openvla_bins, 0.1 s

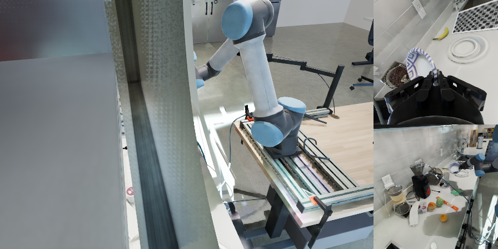R -207 -220 1318, -77 36 53, 55 -4 83, 8. Camera 774, 0 -81 -58

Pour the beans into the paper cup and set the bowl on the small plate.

120 126 128 137 126 128 23
